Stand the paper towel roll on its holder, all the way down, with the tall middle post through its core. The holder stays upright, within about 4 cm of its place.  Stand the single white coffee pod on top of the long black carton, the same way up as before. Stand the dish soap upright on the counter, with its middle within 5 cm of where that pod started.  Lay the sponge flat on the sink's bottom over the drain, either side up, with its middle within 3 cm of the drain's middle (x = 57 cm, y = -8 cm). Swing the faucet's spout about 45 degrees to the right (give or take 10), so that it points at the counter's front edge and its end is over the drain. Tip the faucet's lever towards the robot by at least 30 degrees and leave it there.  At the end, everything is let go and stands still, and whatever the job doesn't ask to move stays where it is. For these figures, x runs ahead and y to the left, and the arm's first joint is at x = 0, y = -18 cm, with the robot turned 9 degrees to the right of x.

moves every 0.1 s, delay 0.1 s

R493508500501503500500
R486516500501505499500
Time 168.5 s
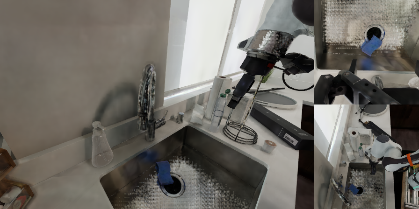C525 R562546344476597499437484424089e642437256

R477526500502508499500
R469534500503511499500
R466539500503512499500
R465541500503513499500
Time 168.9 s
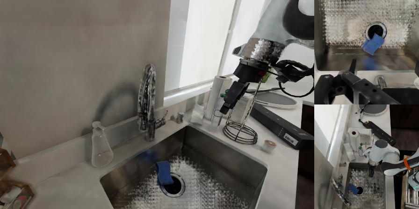C525 R555554344478597504431487429089e637437260

R465540501503513499500
R465540503504513499500
R472531504503510499500
R473528504503509499500
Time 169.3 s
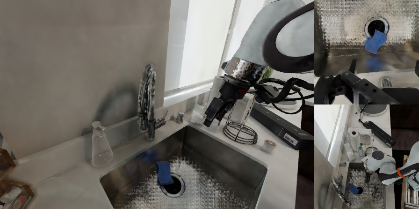C525 R547566343479597509423489438089e628438268

R472526506503510499500
R470527506503510499500
R468529505503510499500
R468532505503510499500
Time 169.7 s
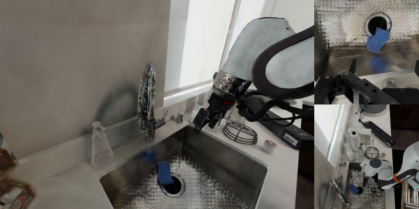C525 R540573344482598513417492445089e620440274

R468534506503510500500
R468535507503510500500
R470535509503511500500
R472536511503510499500
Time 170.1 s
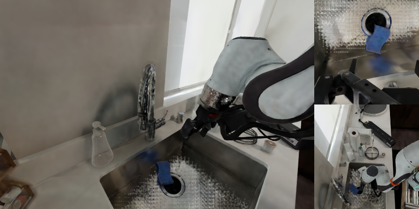C525 R532584343485597517411494454089e610445282

R473536512503510499500
R474537512503509500500
R474538512504509500500
R475542514504509500500
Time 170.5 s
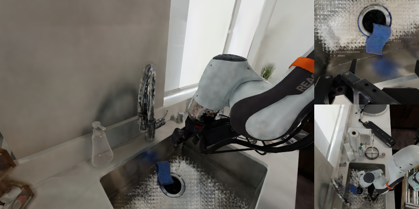C525 R527593345487597520408496461089e601451286

R476545515504509499500
R476547516504509499500
R479538515504507499500
R481539516504506500500
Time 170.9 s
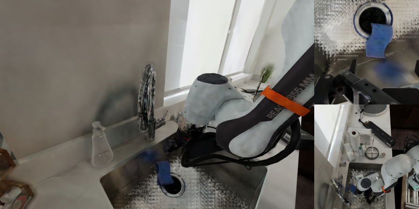C525 R522606347490597522405498470089e589459288

R483541518504507500500
R484545519504507500500
R486538517504506500500
R487537516503505500500
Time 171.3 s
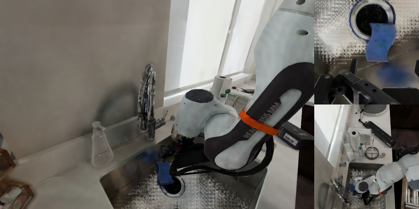C525 R519618350493597525403499476089e580469290

R488534515503505500500
R489531515503505501500
R490527514503504501500
R491523512502504501500
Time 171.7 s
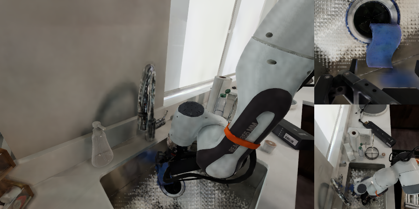C525 R518627353495596527402500479089e574476291

R492517510502503501500
R492513510502503501500
R493511509502503501500
R494511508502503501500
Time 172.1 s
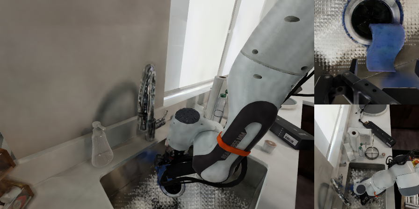C525 R517631354495596527402501481089e572481292

R495511507502503501500
R495511507501502501500
R495510507
R495507506
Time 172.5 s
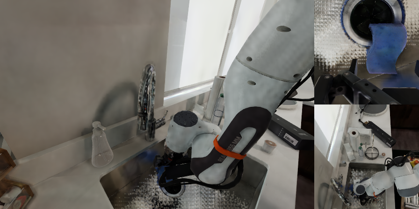C525 R517633355496596528402501481089e571483292

R495505506
R496503505
R496502505
R497501505
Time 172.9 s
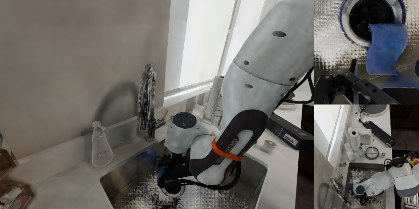C525 R517634355496596528402501481089e570484293

R497501505
R498501504
R499502503
R499501501
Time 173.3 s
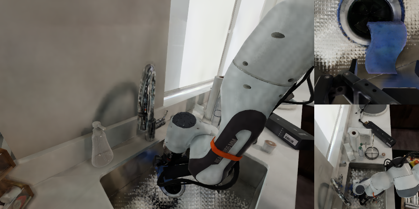C525 R516635356495596528402500483089e570485293

hold
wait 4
R497508503
R494517506
R493526509
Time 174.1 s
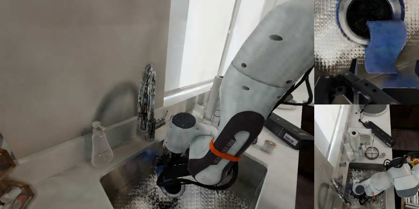C525 R515636357495596528401500483089e569487293

R493530510
R494530510
R495526510
R495520509
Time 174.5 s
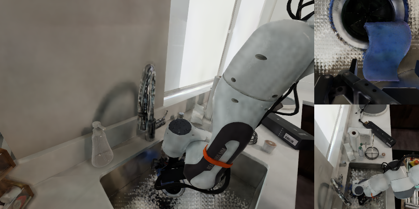C525 R514644359496596529401501483089e567494294

R495516508
R496513506
R496512505
R497512503
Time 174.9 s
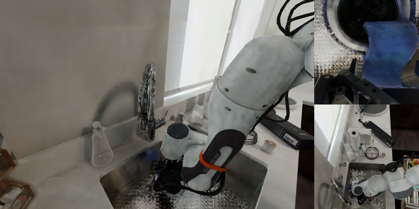C525 R514647361496595530401501483089e566498295

R497512503
R497511502
R497508502
R498505501
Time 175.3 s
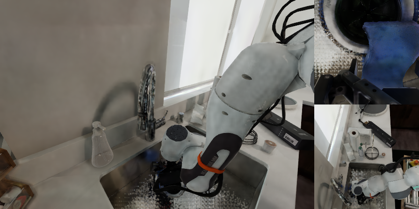C525 R514650362496595530401501483089e566500296

R498503500
R498502500
R498502499
R499502500
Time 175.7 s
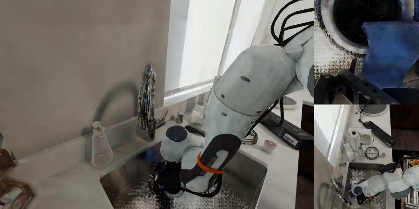C525 R513650362495596529401500483089e566501296

hold
hold
hold
hold
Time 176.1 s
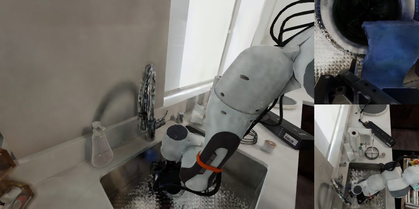C525 R513650362495596528402500483089e567501298

hold
hold
hold
hold
R500500500501501500460
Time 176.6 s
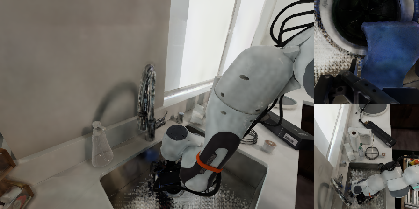C525 R513651362495596528402500483088e567501298

R500500500501501500460
R500499500501501500460
R500499500501500500460
R501500500501500499460
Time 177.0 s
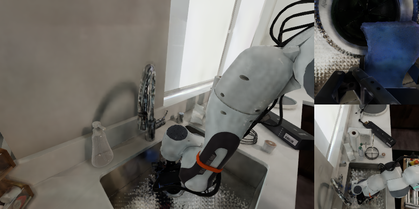C525 R513650362494596528401499483066e567501298

R501500500501500499460
R501500500501500499460
R502500500500501499460
hold
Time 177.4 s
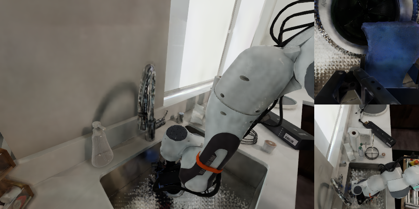C525 R513650362495596529402500482066e566501297

hold
hold
hold
R503492498
R504484497
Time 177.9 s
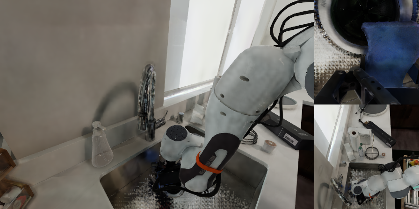C525 R513650362495596529401500483066e566500297

R511473489
R517463481
R525466469
R529473463
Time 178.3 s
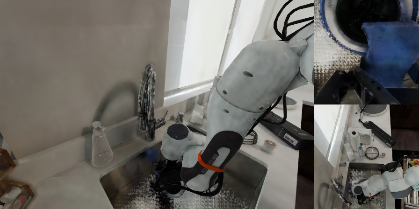C525 R515646360496596529401501483065e566497295

R528482464
R524494470
R518501479
R512504485
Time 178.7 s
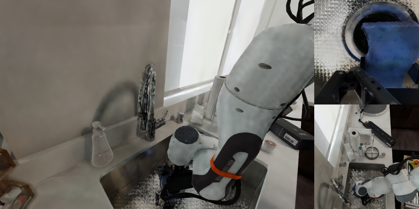C525 R522645351497596529401502484065e565492290

R508505490
R504504494
R502505496
R500506497
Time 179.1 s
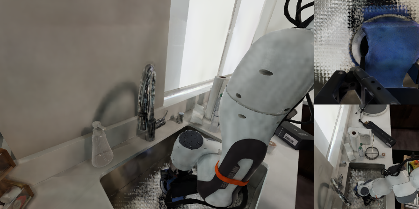C525 R524648349498596528401502484065e565493289

R499506498
R497507498501499503490
R496507499501499503490
R495504499
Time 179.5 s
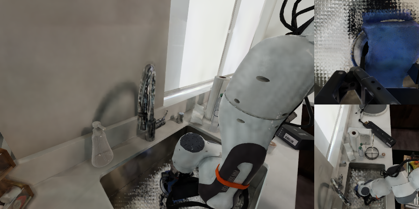C525 R525650348497596528401502484065e564494289

R495503500
R495502500
R495502500
R495502499
R495502499
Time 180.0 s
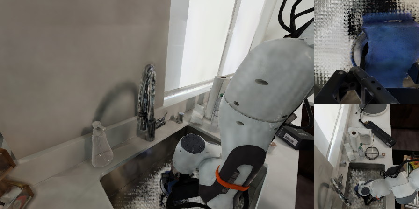C525 R525650348497596528401501484065e564495288

R495502499
R496501499
R497501499
R497501499
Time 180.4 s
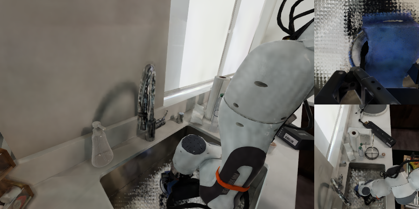C525 R524650349495596529401500483065e563496288

R498501499
hold
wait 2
R500500499500500500524
R500500499500500500524
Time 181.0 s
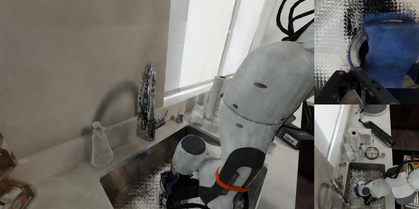C525 R523651349495596529401500483069e563496288

R500500499500500500524
R501499500500500499517
R502498501500500499508
R502497503
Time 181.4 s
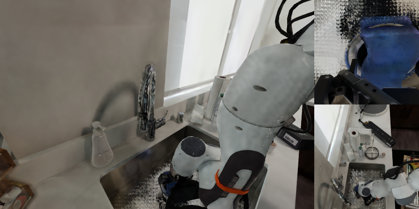C525 R523651348495596529401500483089e563497288

R503497503
R503497503
R502497502
R502497501
R502497500
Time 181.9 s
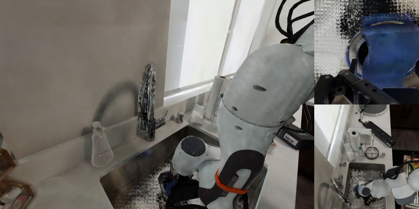C525 R523651349495595529401500484089e563496288

R501498499
R502488497
R502479494
R504460489
R508444484500498499500
R511429484500496499493
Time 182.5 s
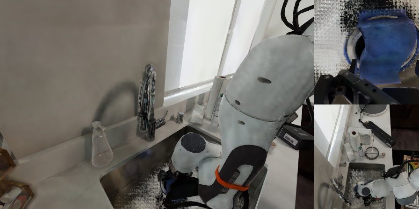C525 R522642348493595530401498483088e566488285

R514420484501494499493
R516416491502492499485
R517416496503490499491
R517418505504487500480
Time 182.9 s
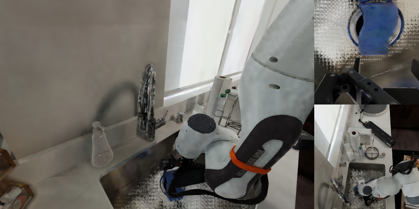C525 R522622349490594533402498478072e572474281

R516421511504484501488
R516425519505482501475
R514428525506480502484
R512430529507479502470
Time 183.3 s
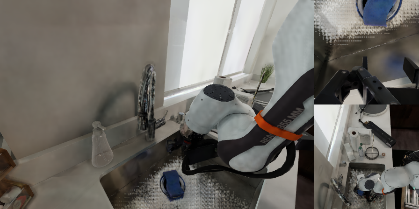C525 R524600356483591537407498464050e584460280

R510431532507479503479
R507442528506481503480
R503453522505484503490
R500462517504486503486
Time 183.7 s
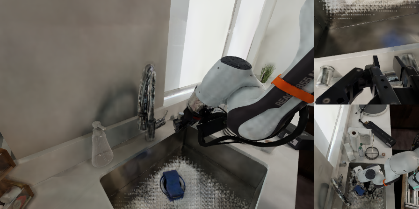C525 R526582368475588540414498449023e597452284

R497468515504487502492
R493472518504488502488
R489474523505489502495
R486476527505490502490
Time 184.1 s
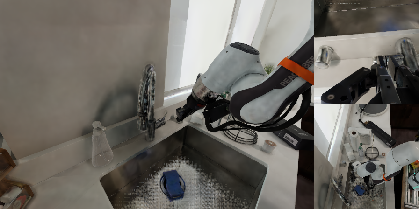C525 R526573373468586540420498440010e605449288

R484478529505491502494
R480485529504492502492
R479491528503494501500
R478498525502496501500
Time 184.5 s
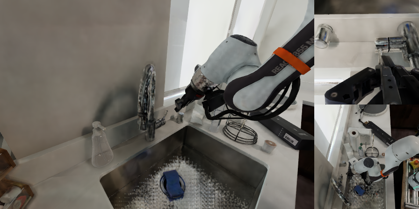C525 R522566381463583542424499435001e608449292

R478503522501497500500
R479506519
R483506515500498500500
R485506513
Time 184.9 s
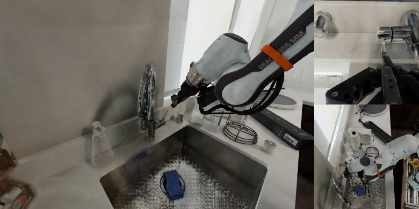C525 R518566386463583542425500434001e607451295

R487506512
R487506511500498501500
R487506511
R487507511
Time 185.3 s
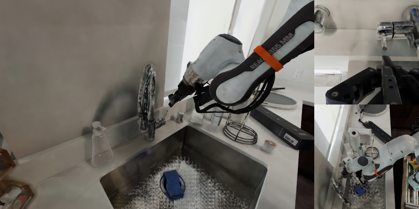C525 R516566389462582542426500433001e606453297

R489506510
R491506508
R492506506
R494505504
